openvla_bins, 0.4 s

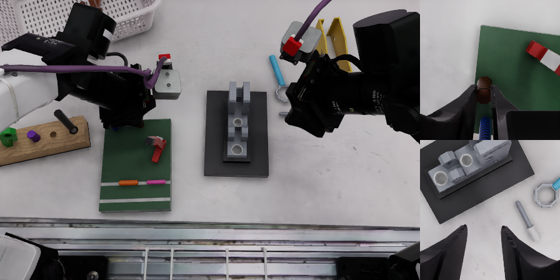R 139 -51 602, -62 -8 78, 50 -80 32, 34. L -135 -43 690, 52 22 82, 16 92 -35, 15. Camera 690, -1 -36 -93

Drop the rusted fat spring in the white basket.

92 125 129 129 113 104 102 126 113 113 127 126 119 24
